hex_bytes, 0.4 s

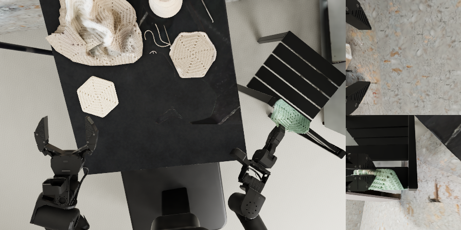R 466 1140 -282, 54 41 73, 24 -91 33, 10. L -269 796 -144, 1 1 100, 100 3 -1, 108. Camera 1194, 3 98 -19, 100 -3 0

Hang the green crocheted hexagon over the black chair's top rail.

8057A17F37DF800804FFF800800800800800800000
